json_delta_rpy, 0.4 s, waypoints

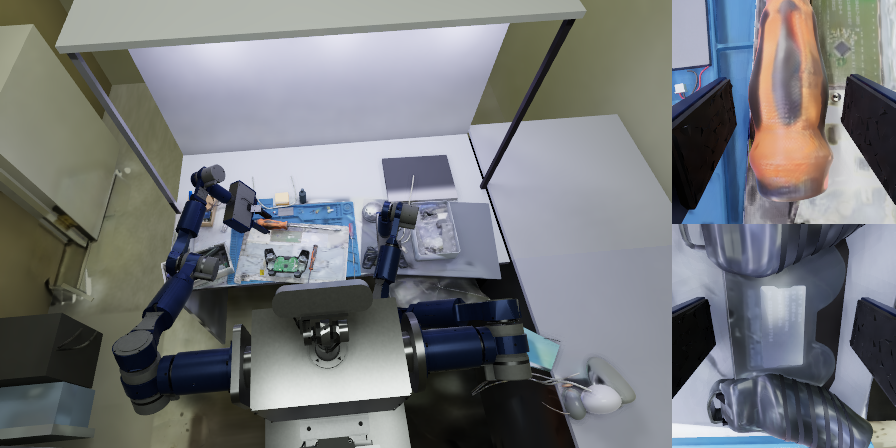R 407 -209 13, 0 -7 -100, -100 6 -1, 71. L 567 191 29, -6 -52 -85, -99 11 0, 54. Camera -172 -12 1258, 50 -3 -86, -9 -100 -1

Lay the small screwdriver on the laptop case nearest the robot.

{"right": {"position": {"x": -4.0, "y": 10.1, "z": 62.0}, "rotation": {"roll": 0.0, "pitch": 0.1, "yaw": 0.3}, "grip": 0.37}, "left": {"position": {"x": -16.6, "y": 27.1, "z": 62.4}, "rotation": {"roll": 0.5, "pitch": 0.3, "yaw": 0.2}}}
